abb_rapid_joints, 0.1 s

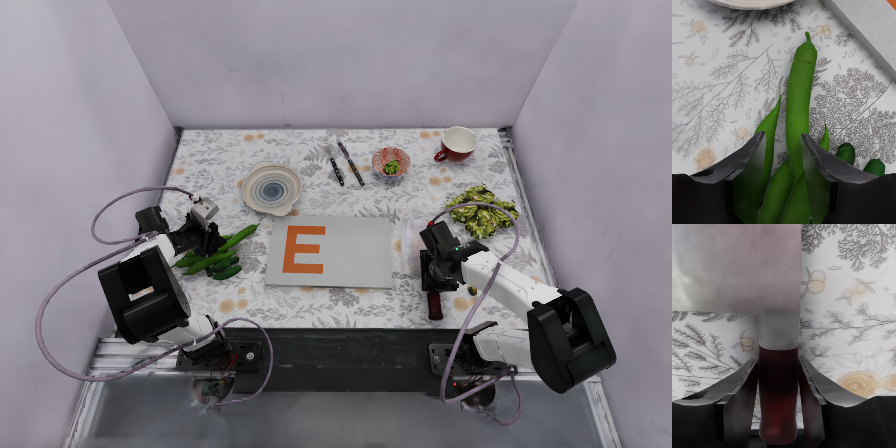R joints 25 69 31 -36 8 24, 181 -230 19, 32 -1 -95, 0 -100 1, 30. L joints 29 83 37 -13 51 53, 305 345 57, 66 -52 -54, -62 -78 -1, 29. Camera -198 2 934, 53 2 -85, 2 -100 -2
T_ROB_R: MoveAbsJ [24.7,68.6,31.4,-36.2,7.6,23.8], vmax, fine, tool0;
T_ROB_R: g_MoveTo 30.4;
T_ROB_L: MoveAbsJ [29.0,82.6,36.5,-12.8,51.0,52.6], vmax, fine, tool0;
T_ROB_L: g_MoveTo 29.2;

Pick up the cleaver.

T_ROB_R: MoveAbsJ [24.8,68.8,31.7,-35.8,7.8,23.9], vmax, fine, tool0;
T_ROB_R: g_MoveTo 0.0;
T_ROB_L: MoveAbsJ [28.6,83.1,35.8,-13.8,53.5,54.1], vmax, fine, tool0;
T_ROB_L: g_MoveTo 28.9;
